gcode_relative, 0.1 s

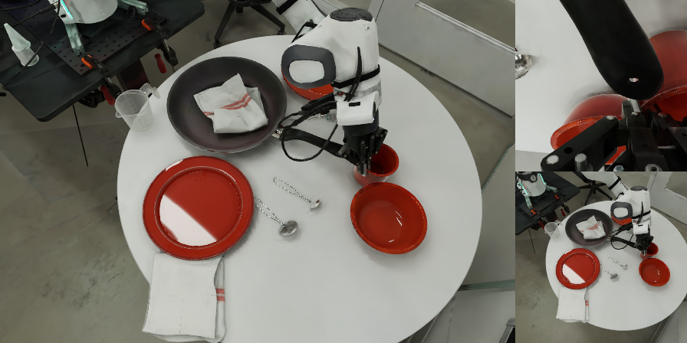R 877 104 71, 48 -14 -86, 29 96 0, 7. Camera 922 -329 741, -30 35 -89, 75 67 1

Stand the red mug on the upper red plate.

G91 G1 X1.8 Y1.1 Z16.3 A0.0 B0.0 C0.0 S0.1
